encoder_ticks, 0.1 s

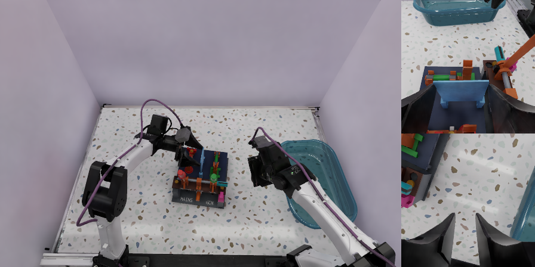R joints 26 72 64 -47 5 7, 277 -178 181, 54 18 -82, 31 -95 0, 27. L joints -16 113 81 -19 77 47, 370 30 170, -15 -98 -16, -99 14 6, 72. Camera -94 14 996, 56 1 -83, 1 -100 -1
2345,2873,2780,1514,2103,2122,27,1862,3338,2972,1831,2929,2585,72

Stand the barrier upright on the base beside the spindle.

2345,2873,2780,1514,2103,2122,28,1858,3317,2949,1854,2912,2594,31
